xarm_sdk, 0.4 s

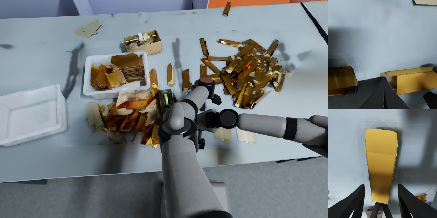R 421 78 26, 29 1 -96, 2 100 1, 43. L 487 75 12, -26 0 -97, -97 -1 26, 0. Camera 147 223 757, 43 0 -90, 0 -100 0
right.set_servo_cartesian([421.3, 78.5, 25.6, 179.3, 16.8, 178.6])
right.set_gripper_position(406)
left.set_servo_cartesian([487.1, 75.3, 11.7, 164.8, 0.0, -89.6])
left.set_gripper_position(0)

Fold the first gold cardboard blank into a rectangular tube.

right.set_servo_cartesian([422.4, 78.9, 16.3, 179.9, 15.8, 176.7])
right.set_gripper_position(413)
left.set_servo_cartesian([487.0, 77.1, 9.7, 165.0, 0.1, -89.5])
